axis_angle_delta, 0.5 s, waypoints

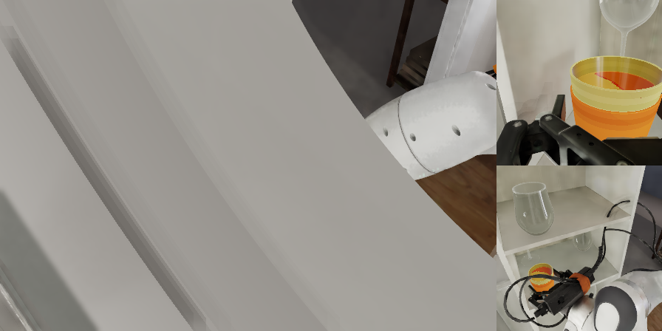R 652 257 66, 99 9 -10, 9 -100 0, 88. Camera 76 670 931, 39 -50 -77, -78 -62 0

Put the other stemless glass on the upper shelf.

position: -7.2 -4.3 1.3; rotation: -0.02 -0.03 -1.00 10.9; gripper: 8.8
